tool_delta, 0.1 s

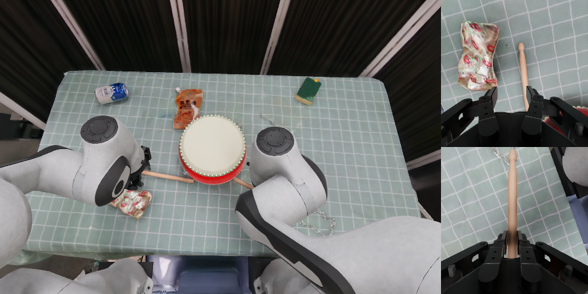R 136 731 139, 10 99 -10, -45 -5 -89, 14. L -241 752 194, -3 100 -2, 29 3 96, 47. Camera 855, 1 93 36, 100 -1 0

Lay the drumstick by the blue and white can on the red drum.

R498503478503498482486 L473531533498498488501
